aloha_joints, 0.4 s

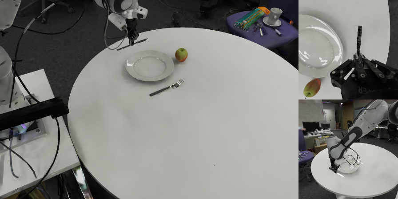R joints 21 43 1 -94 -2 136 17, 633 257 64, -1 -1 -100, -11 99 -1, 9. Camera 171 -817 852, 32 60 -73, 88 -47 0
[0.369, 0.751, 0.019, -1.639, -0.042, 2.381, 0.299, 0.11]

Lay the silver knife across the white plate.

[0.251, 0.720, 0.070, -1.685, -0.085, 2.407, -0.106, 0.00]
